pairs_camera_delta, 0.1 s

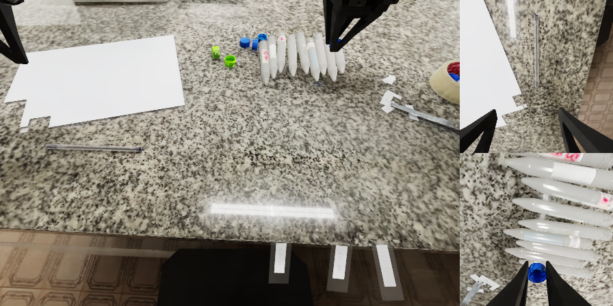R 180 -192 351, 1 51 86, -8 -86 51, 20. L -238 -77 205, -1 49 87, -4 87 -49, 69. Base. Camera 258, 1 -50 -87

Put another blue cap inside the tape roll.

R: position x=+13 y=+4 z=-3 rotation rx=+0.0 ry=+1.2 rz=+2.0 grip=-20 | L: position x=+0 y=-1 z=-1 rotation rx=+0.2 ry=+0.0 rz=+0.0 grip=+1 | base forward=+0 left=+0 turn_left=-0.1
